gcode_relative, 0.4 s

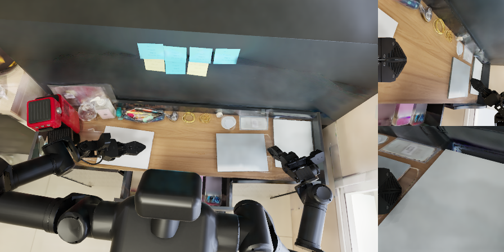R 367 -435 21, 58 29 -76, -67 -35 -65, 0. L 308 166 90, 27 -82 -50, -95 -31 0, 0. Camera 19 -48 1214, 34 1 -94, 8 -100 2

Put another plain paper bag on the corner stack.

T1 G91 G1 X0.0 Y0.1 Z-4.0
